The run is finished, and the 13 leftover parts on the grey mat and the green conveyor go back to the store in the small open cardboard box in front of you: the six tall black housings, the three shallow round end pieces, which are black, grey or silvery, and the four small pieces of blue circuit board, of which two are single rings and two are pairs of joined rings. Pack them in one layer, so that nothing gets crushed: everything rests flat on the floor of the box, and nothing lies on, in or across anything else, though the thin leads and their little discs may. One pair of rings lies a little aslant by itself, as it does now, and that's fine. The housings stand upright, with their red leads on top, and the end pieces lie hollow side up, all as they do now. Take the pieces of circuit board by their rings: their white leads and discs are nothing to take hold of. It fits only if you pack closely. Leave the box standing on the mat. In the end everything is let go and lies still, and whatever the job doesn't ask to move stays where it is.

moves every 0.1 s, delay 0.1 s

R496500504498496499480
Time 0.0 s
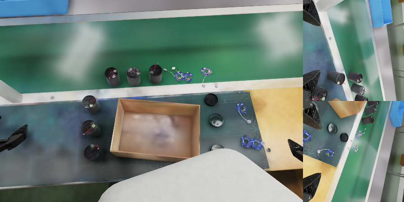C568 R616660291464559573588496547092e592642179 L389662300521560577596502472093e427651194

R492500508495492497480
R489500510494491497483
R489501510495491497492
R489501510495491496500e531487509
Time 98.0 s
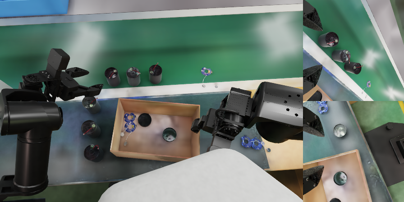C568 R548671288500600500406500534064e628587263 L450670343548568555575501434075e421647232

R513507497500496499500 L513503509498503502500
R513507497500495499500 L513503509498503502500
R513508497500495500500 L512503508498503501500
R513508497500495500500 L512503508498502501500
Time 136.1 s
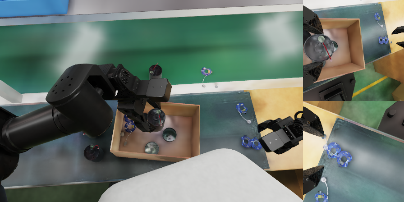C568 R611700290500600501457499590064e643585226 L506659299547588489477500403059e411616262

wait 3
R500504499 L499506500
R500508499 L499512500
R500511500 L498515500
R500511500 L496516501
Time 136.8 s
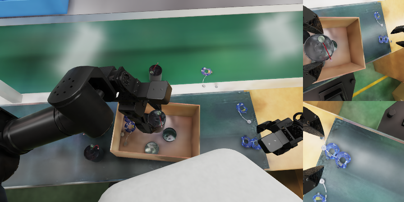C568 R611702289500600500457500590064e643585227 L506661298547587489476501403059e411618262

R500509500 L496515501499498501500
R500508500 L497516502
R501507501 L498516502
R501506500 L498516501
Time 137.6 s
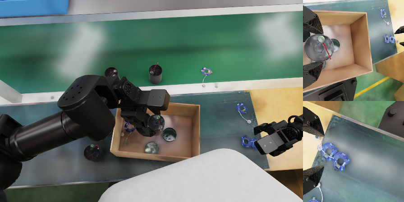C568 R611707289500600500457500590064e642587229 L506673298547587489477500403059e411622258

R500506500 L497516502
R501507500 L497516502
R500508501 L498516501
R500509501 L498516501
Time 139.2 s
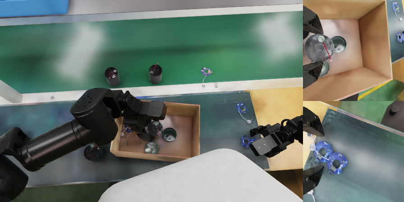C568 R611716289500600500457500590064e641591234 L505693298547588489477500403059e412629252

L499506501
L499506501
L499507501
L499506501
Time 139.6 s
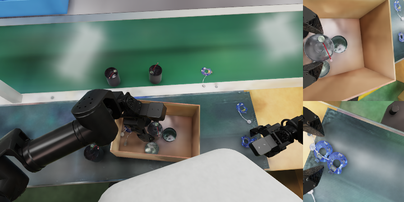C568 R611716289500600500457500590064e641591234 L505695298547588489477500403059e412630252

L499505501
L499505502
L499506502
L499506501
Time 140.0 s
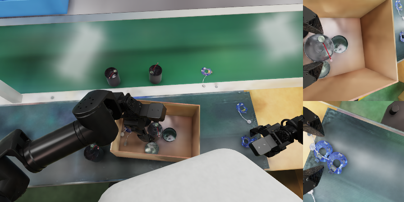C568 R611716289500600500457500590064e641591234 L505697298547588489477500403059e412630251

L499505501
L500504501
L499504501
L499505501
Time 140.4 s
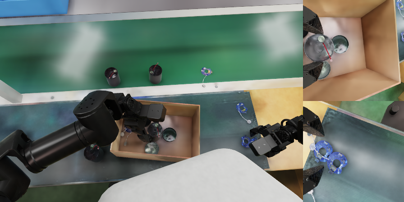C568 R611716289500600500457500590064e641591234 L505698298547588489477500403059e413631251

L499505501
L499505501
L499503501
L499502501
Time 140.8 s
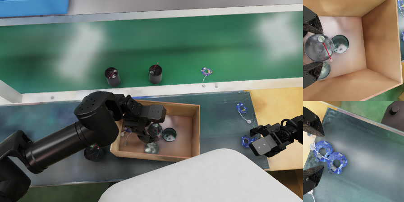C568 R611716289500600500457500590064e641591234 L505699298547588489477499403059e413631251

L499501502
L499501502
L499501501
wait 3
R500500500499500500495 L500501501500500500514
R500500500499500500495 L500500500500500500506
R499500500500500500492 L500500500
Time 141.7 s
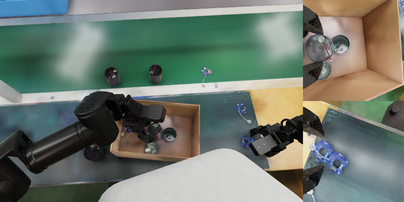C568 R611716289500600500457500590062e641591234 L505700298547588489478500403062e413631251

R499500501500500500492
R500500500500500500492
R500500500500500500492
R500500500500500500492
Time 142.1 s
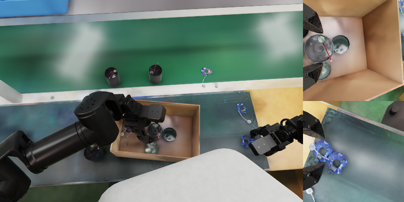C568 R611716289500600500457500590053e641591234 L505700298547588489478500403065e413631251

R500500500500500500492
R500500500500500500492
R500500499500500500492
R500500499500500500495
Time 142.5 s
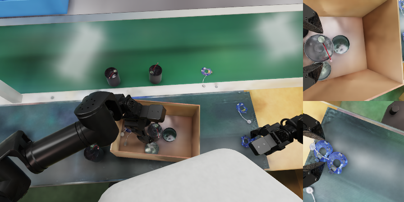C568 R611716289500600500457500590048e641591234 L505700298547588489478500403065e413631251

R501500499500500500495
R500494499500499500506 L500494500
R499488500 L500488500
R498485502500498500500 L500484500
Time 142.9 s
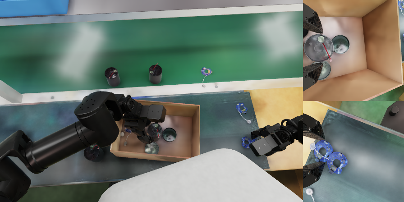C568 R611715288500600499456501590048e641590233 L505699298547588489478499403065e413631251

R498484505 L499484502
R497484504501494500500 L499484502
R495484504501489500500 L499484501
R494485504501488500500 L499483501
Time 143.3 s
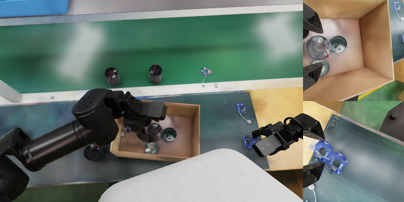C568 R610710288500600499450502586048e642589231 L506693298547588489477499403065e412629252

R494485505501488500500 L499483501
R493485504501488501500 L500483501
R492486505502489501500 L500484501
R492487504501489500500 L499484501
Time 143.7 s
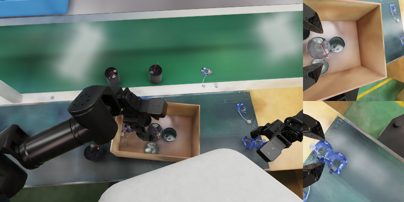C568 R607704288500600499435501576048e642587230 L506687298547588489478499403065e412628254

R490487503501489500500 L499484501
R490487505501489500500 L499483501
R490487504501489500500 L500483501
R489488505501489500500 L499484502
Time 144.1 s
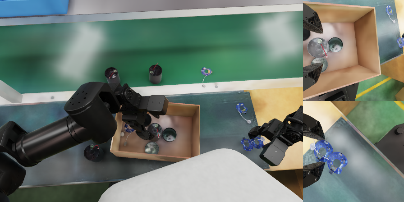C568 R603700288500600499424501565048e642587230 L505681298547588489478499403065e411626255

R488488504501489500500 L499484501
R488489505501489500500 L499484501501501500500
R488489504501489500500 L500483501501503501500
R487489504501489500500 L497485500501504502500
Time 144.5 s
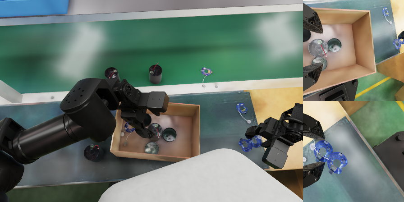C568 R599696288500600499414501552048e642587231 L505675298546588489476500403065e411624257

R487489504501489501500 L495486499501505503500e500493505
R487489504501490501500 L490491496501506503500
R488489504501490500500 L488495495501506502500
R487489504501490500500 L485497495501506503500
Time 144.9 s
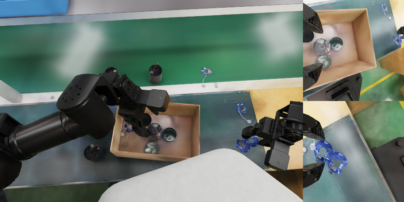C568 R594692288500600499408501538048e641587233 L503670297542590486469500405065e410621259

R487490505501490500500 L485497495501505503500
R487490504501490500500 L485497495501505503500
R487490504501490500500 L485498495501506503500
R487489504501490500500 L485499495501506503500
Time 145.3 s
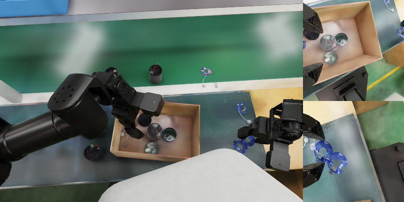C568 R589689288500600498403501525048e641587236 L497669295538591485462500407065e406618257

R487490504501490500500 L485499496501505503500
R487490504501490501500 L485499495501505503500
R487490503501491501500 L485500495502505503500
R487490504501491500500 L484500495502506503500
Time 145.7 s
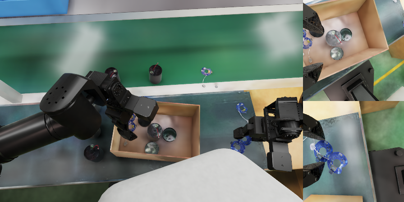C568 R585685289500600499401500511048e640588240 L492669293533593484455500411065e403615256

R486490503501490500500 L484500494501506503500e489487496
R486490503501491500500 L484500495501505503500e489486496
R486490503501491500500 L484500496502505503500
R486490503501491501500e496507509 L485500495502505503500
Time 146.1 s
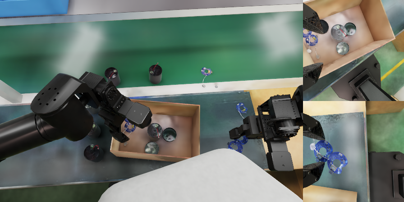C568 R580682289501600499400501498048e638588243 L486669291528594483448500414065e399611254

R486490503501491501500e496508508 L485500494501506503500
R486493501500492501500 L485500494501506503500
R485493501500491500500 L484501495502505503500
R486493503501491500500 L485501495502505503500
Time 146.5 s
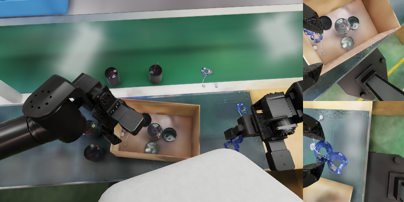C568 R574679289500600499401500485048e637591247 L480669289523596483442500419065e396608251

R486492504501492501500 L485501494501505502500e490488493
R486493503501492500500 L485501495502506502500e490487493
R485493503501492500500 L483502496502505503500
R484494502500492501500 L485502495502505503500
